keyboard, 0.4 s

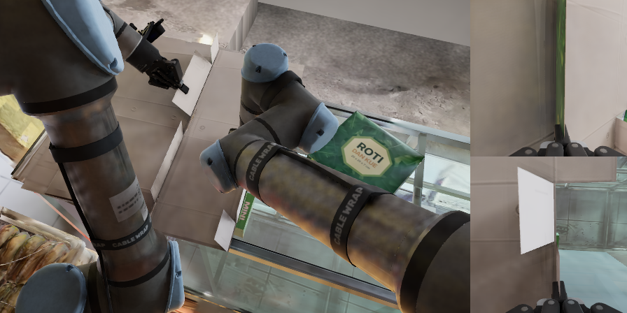R 42 732 439, -2 100 1, 96 2 -27, 2. L -143 747 666, 69 70 -19, 68 -71 -18, 2. Camera 811, 0 86 52, 100 0 0

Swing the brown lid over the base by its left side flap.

R> d14 s6 k1 l3 x2 L> d16 s7 x2
